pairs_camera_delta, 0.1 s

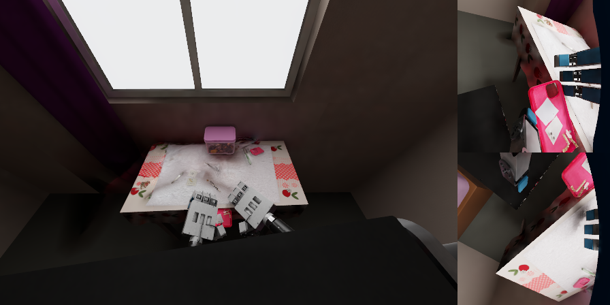R 98 273 651, 44 57 69, 14 72 -68, 141, tips -103 -34 149, -165 -202 126, -134 -217 126, -104 -235 124. L -102 287 667, -38 54 75, -34 -84 43, 63, tips -101 51 143, -115 141 143, -85 152 141, -46 147 129. Base. Head -8 49. Camera 707, 0 -66 -75

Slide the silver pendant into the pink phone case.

R: position x=-1 y=+0 z=+0 rotation rx=+0.0 ry=+0.1 rz=+0.1 grip=+1 thumb thumb_x=+0 thumb_y=+0 thumb_z=+0 index index_x=+0 index_y=+0 index_z=+0 middle middle_x=+0 middle_y=+0 middle_z=+0 ring ring_x=+0 ring_y=+0 ring_z=+0 | L: position x=+0 y=+0 z=+0 grip=-3 thumb thumb_x=+0 thumb_y=+0 thumb_z=+0 index index_x=+0 index_y=+0 index_z=+0 middle middle_x=+0 middle_y=+0 middle_z=+0 ring ring_x=+0 ring_y=+0 ring_z=+0 | base forward=+0 left=+0 turn_left=+0.0 | head pan=+0.1 tilt=+0.0
